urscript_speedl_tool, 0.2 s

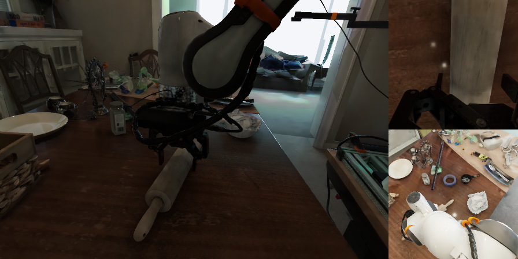R -23 309 455, 1 100 0, -97 1 24, 86. Camera 326, 3 41 91, 100 -6 0

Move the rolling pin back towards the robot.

speedl(in_tool([0.001, -0.002, 0.000, 0.01, 0.00, 0.00]), a=5)
rq_move(18)
